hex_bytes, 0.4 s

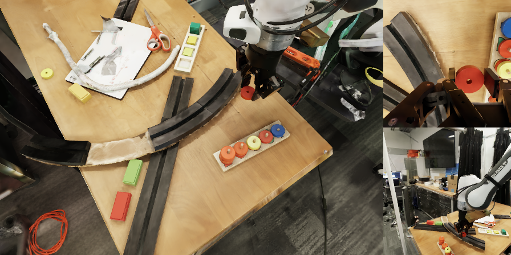R 145 510 368, 1 100 -2, 50 -2 -87, 36. Camera 635, 0 89 46, 100 0 0

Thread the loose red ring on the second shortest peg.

876A4585080A805812FF9
